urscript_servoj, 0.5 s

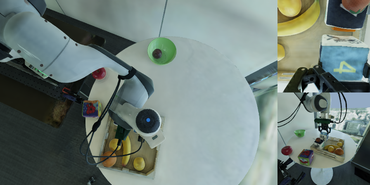R joints -10 23 0 -108 0 131 -22, 620 -118 110, -1 -1 -100, -19 98 0, 72. Camera 610 -154 977, -8 19 -98, 92 40 0
servoj([-0.1772, 0.4090, -0.0079, -1.8786, 0.0016, 2.2807, -0.3769])
rq_move(48)

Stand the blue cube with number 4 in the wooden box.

servoj([-0.1769, 0.4891, -0.0005, -1.8455, 0.0043, 2.3372, -0.3909])
rq_move(165)
